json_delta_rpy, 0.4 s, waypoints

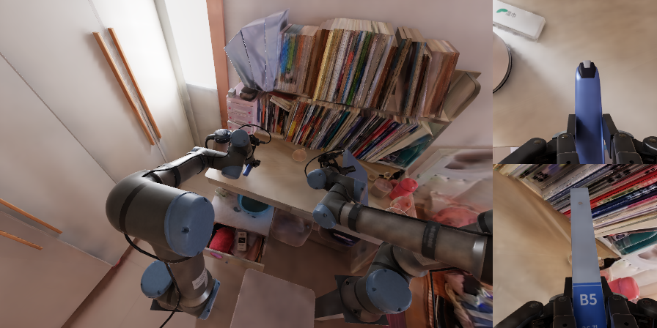R 492 -388 231, 55 -71 -44, -22 -63 75, 26. L 556 92 173, 35 -13 -93, -35 -94 0, 27. Camera -122 73 941, 67 4 -75, 5 -100 0

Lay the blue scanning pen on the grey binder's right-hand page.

{"right": {"position": {"x": 9.9, "y": 21.4, "z": -96.2}, "rotation": {"roll": -13.2, "pitch": 4.0, "yaw": -0.8}, "grip": 0.00}, "left": {"position": {"x": -0.1, "y": 0.0, "z": 0.0}, "rotation": {"roll": 0.0, "pitch": 0.0, "yaw": -0.1}, "grip": 0.00}}
